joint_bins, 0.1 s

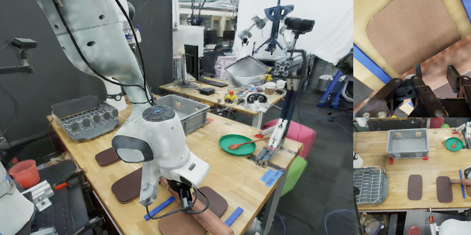R joints -35 31 10 -141 24 183 -20, 451 -232 64, 21 -4 -98, 50 86 7, 41. Camera 219 -526 546, 51 75 -43, 81 -58 -5

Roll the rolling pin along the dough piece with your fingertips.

131 129 126 130 128 126 129 121
